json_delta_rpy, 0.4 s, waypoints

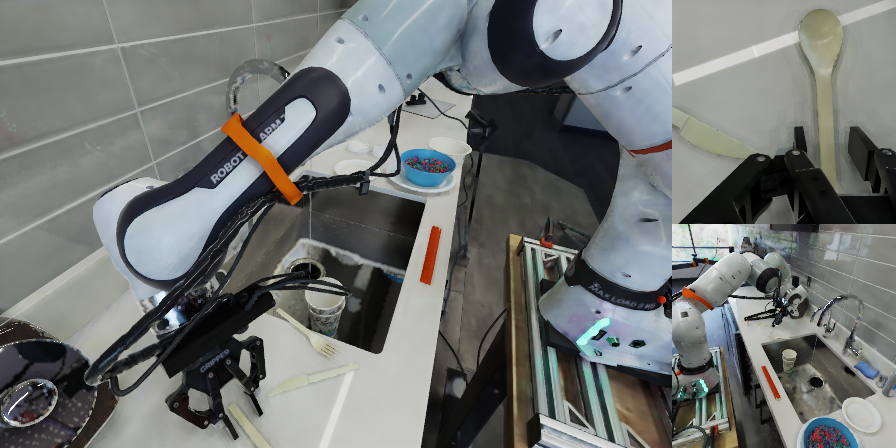R 474 407 185, -54 20 -81, 35 94 0, 37. Camera 302 552 685, 28 -75 -60, -92 -39 6

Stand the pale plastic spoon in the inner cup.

{"arm": {"position": {"x": 1.1, "y": -2.5, "z": 0.9}, "rotation": {"roll": 0.0, "pitch": 0.0, "yaw": 0.4}, "grip": 0.00}}
